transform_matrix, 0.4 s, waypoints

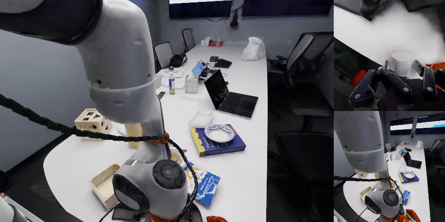R 205 -293 19, -5 7 -100, 64 -76 -8, 67. Camera 27 -415 645, 76 38 -53, 42 -91 -5
matrix: 0.763 0.645 -0.047 0.205 0.647 -0.760 0.071 -0.293 0.010 -0.085 -0.996 0.019; gripper: 0.067

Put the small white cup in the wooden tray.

matrix: 0.763 0.644 -0.046 0.205 0.646 -0.760 0.073 -0.293 0.012 -0.085 -0.996 0.021; gripper: 0.027
